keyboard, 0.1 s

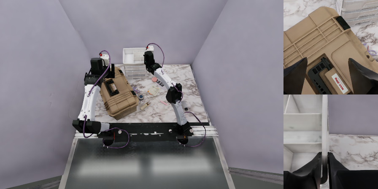R 60 707 786, -4 28 96, 100 -1 4, 9. L -238 620 545, 10 51 86, 99 2 -12, 68. Camera 953, 1 87 49, 100 -1 0

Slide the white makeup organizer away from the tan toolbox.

R> d5 f4 w3 x9 L> a5 r4 s13 k2 z6
